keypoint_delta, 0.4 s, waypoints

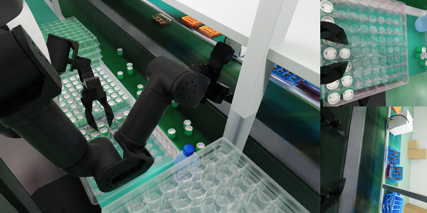R 237 537 635, 61 59 53, 66 -1 -75, 92. L -226 702 638, 23 87 -44, -88 0 -47, 42. Camera 756, 0 68 73, 100 1 0

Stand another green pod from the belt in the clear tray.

L540467544494499497503499499
